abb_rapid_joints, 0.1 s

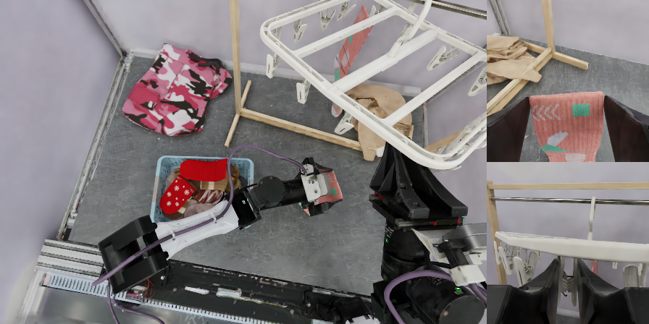R joints 22 54 58 28 8 -6, 311 -202 505, 83 20 52, 22 -97 1, 17. L joints -54 114 74 41 15 0, 313 -199 218, 36 -93 2, -93 -36 0, 74. Camera 149 0 858, 28 5 -96, 17 -99 0
T_ROB_R: MoveAbsJ [21.9,53.7,57.6,27.8,8.4,-5.8], vmax, fine, tool0;
T_ROB_R: g_MoveTo 17.2;
T_ROB_L: MoveAbsJ [-53.8,114.1,73.8,41.3,15.0,0.5], vmax, fine, tool0;
T_ROB_L: g_MoveTo 73.5;

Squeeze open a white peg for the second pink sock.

T_ROB_R: g_MoveTo 3.6;
T_ROB_L: MoveAbsJ [-50.7,105.2,64.0,57.3,19.5,-4.6], vmax, fine, tool0;
T_ROB_L: g_MoveTo 63.4;
